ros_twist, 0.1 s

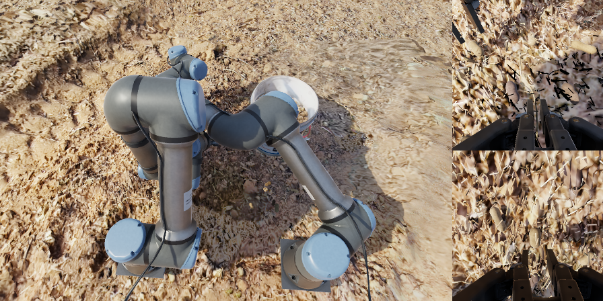R 621 188 45, -29 -19 -94, 54 -84 0, 24. L 504 111 25, 62 -13 -78, -13 -99 5, 10. Camera -125 2 1017, 50 2 -86, 7 -100 2

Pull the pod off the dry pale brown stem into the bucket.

right_twist: {linear: {x: 0.008, y: 0.008, z: -0.064}, angular: {x: 0.02, y: -0.01, z: 0.09}}
right_gripper: {position: 0.024}
left_twist: {linear: {x: 0.000, y: 0.000, z: 0.000}, angular: {x: 0.00, y: 0.00, z: 0.00}}
left_gripper: {position: 0.010}
